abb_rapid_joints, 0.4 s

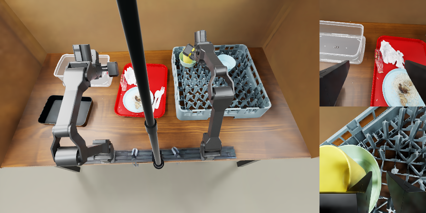R joints 3 116 97 -35 10 37, 525 -253 147, 58 -15 -80, -53 -81 -24, 20. L joints 0 70 72 -44 1 -2, 350 249 282, 75 0 -67, 2 -100 3, 80. Camera -181 -22 859, 48 0 -87, -2 -100 -2
T_ROB_R: MoveAbsJ [2.7,116.0,96.8,-35.4,10.0,37.2], vmax, fine, tool0;
T_ROB_R: g_MoveTo 20.3;
T_ROB_L: MoveAbsJ [0.4,69.7,71.8,-43.8,0.7,-2.1], vmax, fine, tool0;
T_ROB_L: g_MoveTo 80.0;

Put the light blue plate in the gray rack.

T_ROB_R: MoveAbsJ [-5.5,102.7,95.1,-46.8,6.7,21.0], vmax, fine, tool0;
T_ROB_R: g_MoveTo 20.2;
T_ROB_L: MoveAbsJ [-3.5,63.3,54.4,-42.7,2.6,-30.9], vmax, fine, tool0;
T_ROB_L: g_MoveTo 39.5;
